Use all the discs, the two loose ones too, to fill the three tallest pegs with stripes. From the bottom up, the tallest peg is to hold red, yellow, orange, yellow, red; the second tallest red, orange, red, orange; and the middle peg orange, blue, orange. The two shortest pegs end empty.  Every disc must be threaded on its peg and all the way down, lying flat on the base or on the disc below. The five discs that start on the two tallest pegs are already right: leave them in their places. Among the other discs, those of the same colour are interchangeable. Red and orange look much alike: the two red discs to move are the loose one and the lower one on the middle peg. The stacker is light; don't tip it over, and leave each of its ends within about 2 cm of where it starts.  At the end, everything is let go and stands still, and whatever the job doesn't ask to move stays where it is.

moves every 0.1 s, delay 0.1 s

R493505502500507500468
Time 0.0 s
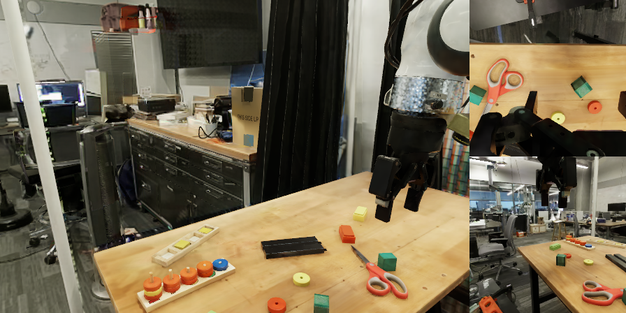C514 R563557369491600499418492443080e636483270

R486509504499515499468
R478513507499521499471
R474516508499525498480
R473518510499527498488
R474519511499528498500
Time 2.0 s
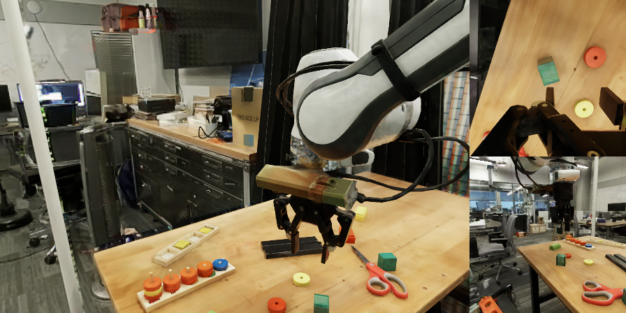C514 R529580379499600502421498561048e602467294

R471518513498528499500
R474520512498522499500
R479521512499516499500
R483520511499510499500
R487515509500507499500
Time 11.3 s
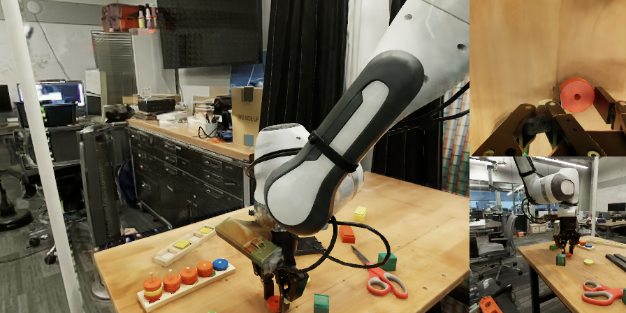C514 R517605384499600499442500581036e587468322

R493445501504500504490
R483456502504500505490
R474467503504500505490
R464481505503500505490
R457491507503500505490
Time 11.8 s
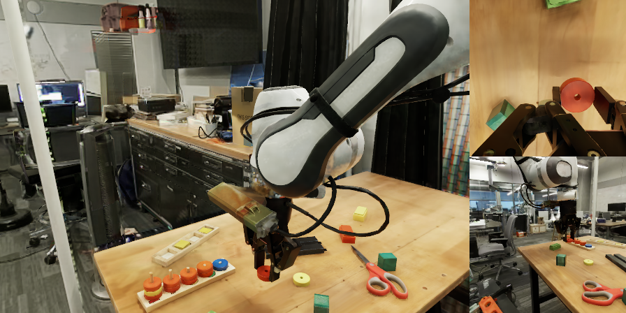C514 R510590385493600505441492580036e590466314

R453497509503501505490
R448501511503501506490
R446503512503502506490
R444504513503502506490
R457504511502502505490
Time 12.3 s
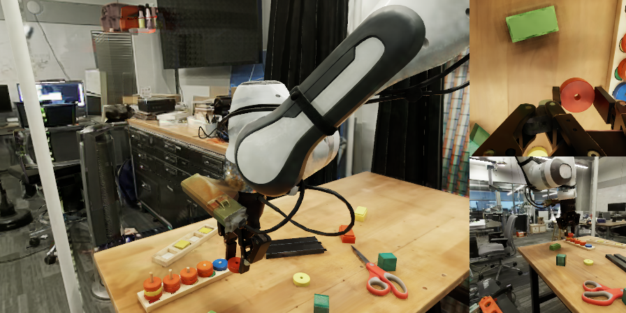C514 R493589389486599509441484579036e586468321

R455503510502502505490
R453502511502502506490
R448501512503502506490
R459501509502502505490
R461502509501502504490
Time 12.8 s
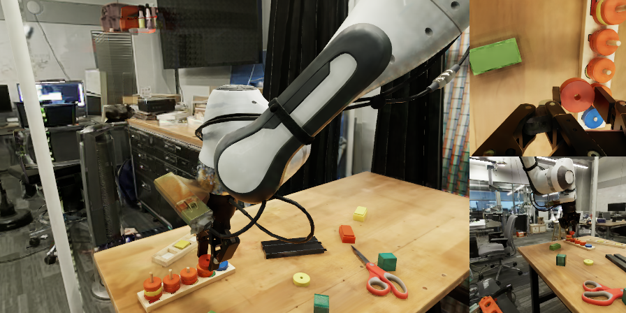C514 R481589391481597512442479579036e581471329

R465502509
R465501510
R472502509
R478506508
R483508508
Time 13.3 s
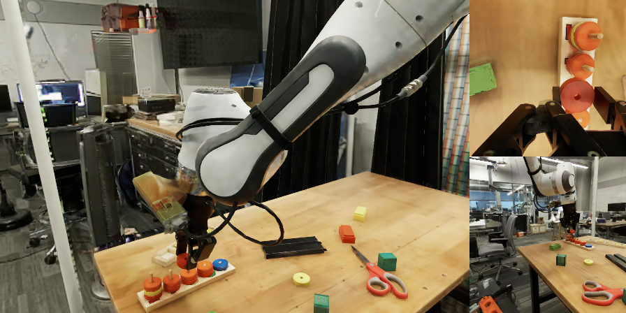C514 R471589393479597513442477578036e577474335

R485509507
R486508507
R488506505
R490506505
R491506505
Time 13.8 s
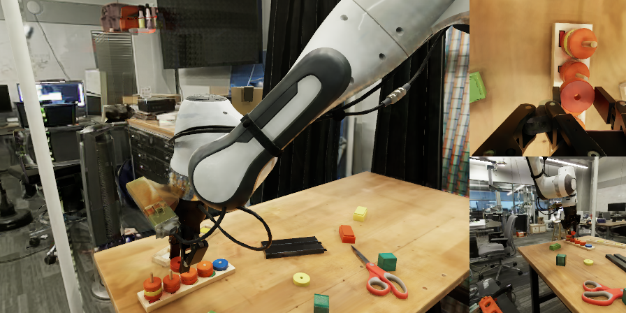C514 R468592394479597512442478578036e575476339

R491507505
R492507505
R493505504
R493502504
R494500504
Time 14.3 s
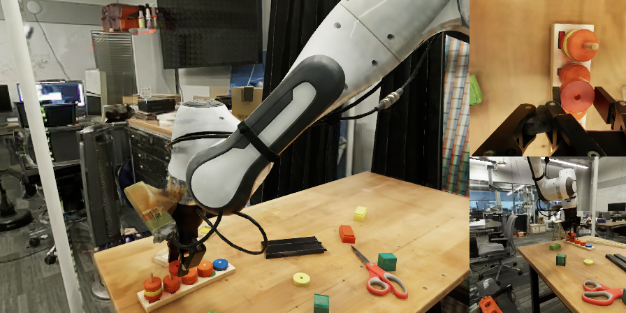C514 R467595395480597512442478579036e573477340

R494499504
R494500503
R495500502
R496501501
R498501501
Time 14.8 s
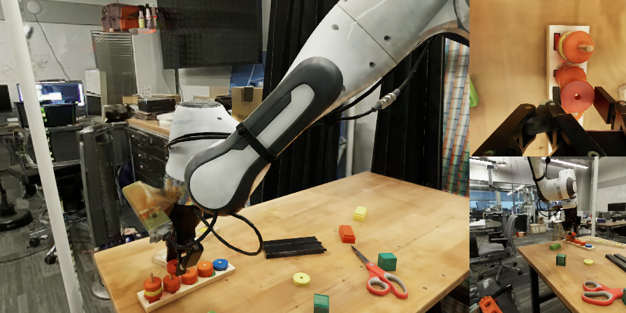C514 R466594396479597513444477579036e573478341

hold
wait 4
R498500499
R497501499
R496502499
R497502500
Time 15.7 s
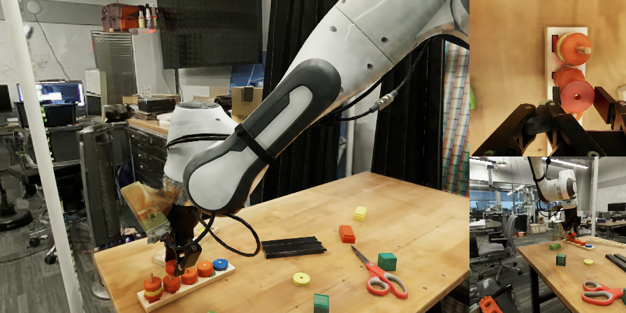C514 R465595396479597513444477579036e572478341

R497502501
R497502502
R497502502
R497502502
R497501502
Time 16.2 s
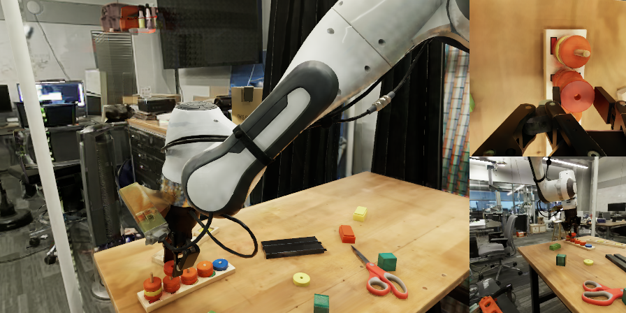C514 R465595396479597513444477579036e572479342

R497501502
R497501502
R498501501
R498501501
R498501501
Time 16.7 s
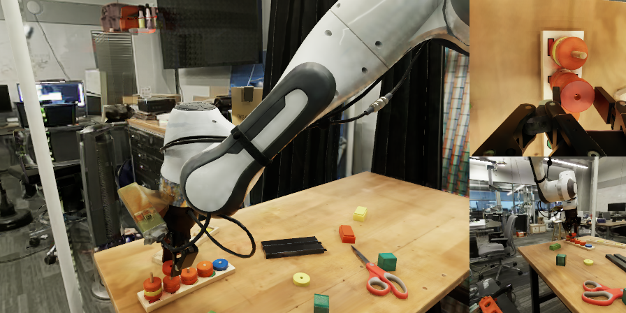C514 R464595396479597513444477579036e571479342

R498501502
R498502502
R498502501
R498502501
R498502501
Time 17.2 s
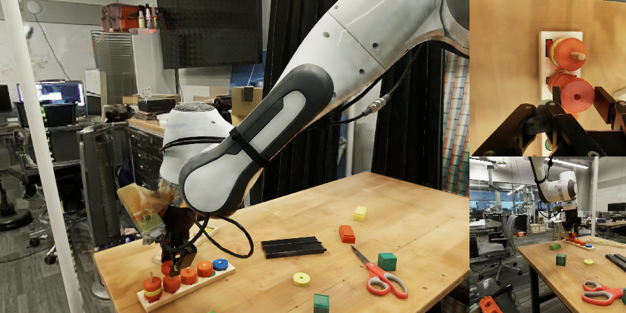C514 R463596397479597513444477579036e571480343

R498502501
R498502501
R499503501
R499502501
hold
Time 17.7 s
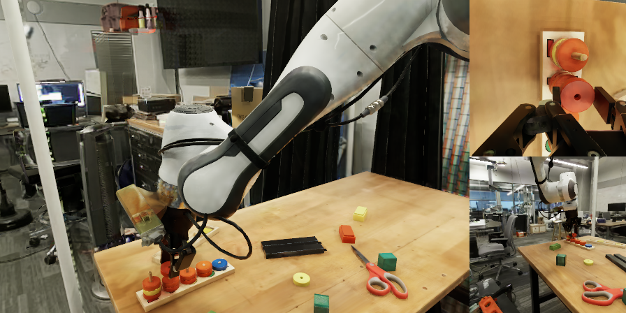C514 R463597397479597513444477579036e570480343

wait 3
R500502500499500498490
R500503500498500497490
R500504500497500495490
R500504500496500493490
R500504499495501492490
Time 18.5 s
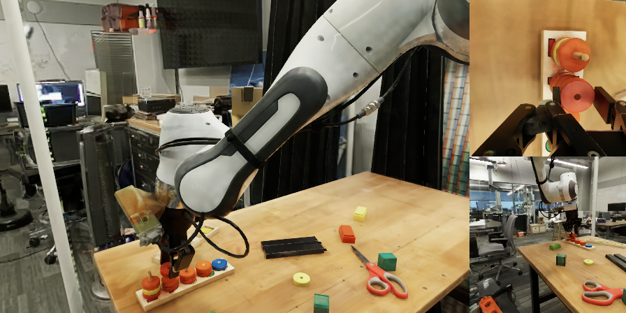C514 R462597397482598512443480580036e569481344

R500505500494501492490
R500505499494501492490
R501506498493501493490
R502508497493501493490
R502510497493501493490
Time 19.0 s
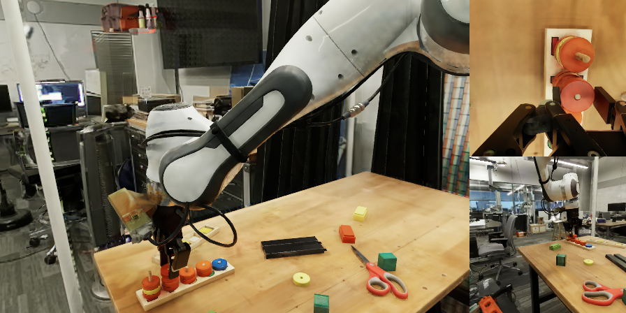C514 R463598398491599508443489581036e566484346

R502510496494500494490
R502509496493500494490
R502507495493500494490
R502503495494500495490
R503500494495500497490
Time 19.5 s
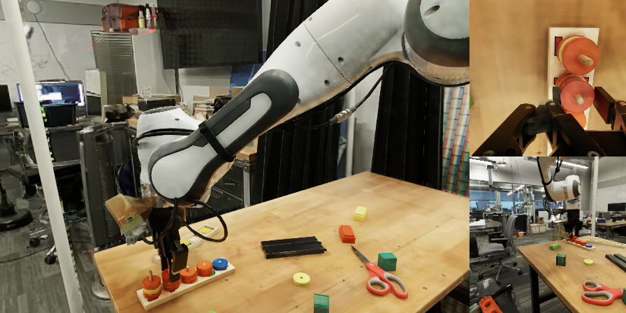C514 R463601398499600504443496582036e564487348

R503500494495500498490
R503500494496500499490
R503500494496499499490
R503500494496499499490
R503500494496499499490
R503500494496499499490
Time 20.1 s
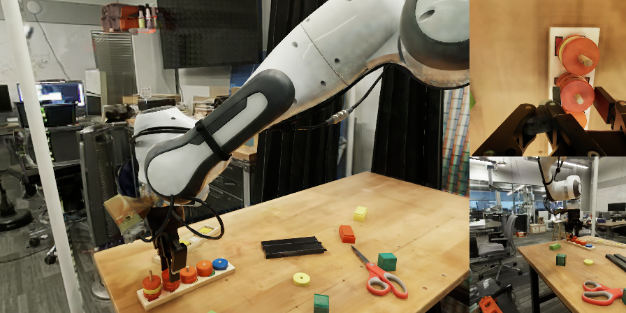C514 R463601397500600502444498583036e563488349

R502500495497499500490
R501500497
R501500498
hold
hold
